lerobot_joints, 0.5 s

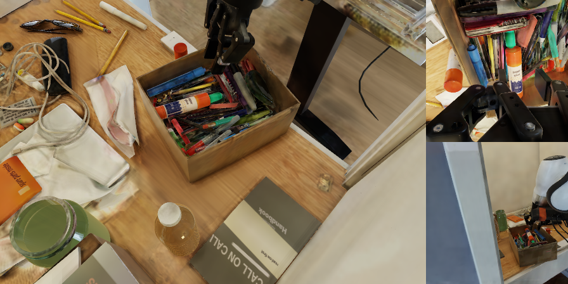R joints 6 13 1 -134 -23 168 52, 597 89 146, 37 -1 -93, 36 92 13, 39. Camera 835 373 572, -28 -34 -89, -77 64 0
{"j1.pos": 6.1, "j2.pos": 12.9, "j3.pos": 0.8, "j4.pos": -134.3, "j5.pos": -22.7, "j6.pos": 167.9, "j7.pos": 51.8, "grip.pos": 44}

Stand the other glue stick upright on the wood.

{"j1.pos": 19.1, "j2.pos": 13.8, "j3.pos": -11.5, "j4.pos": -133.6, "j5.pos": -48.2, "j6.pos": 168.6, "j7.pos": 69.2, "grip.pos": 43}
